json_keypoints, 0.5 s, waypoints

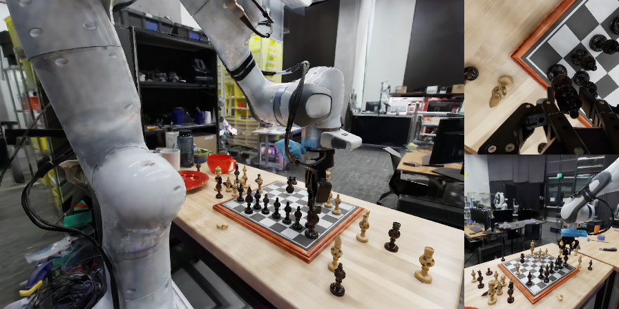R 415 -118 108, 0 0 -100, 70 72 0, 33. Camera -109 -381 387, 65 72 -24, 75 -67 0
{"arm": {"points": [414.8, -117.6, 228.4, 396.8, -137.0, 108.3, 433.7, -98.9, 108.4]}}

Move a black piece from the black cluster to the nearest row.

{"arm": {"points": [413.9, -113.7, 291.4, 407.4, -121.5, 171.4, 421.5, -107.3, 171.4]}}
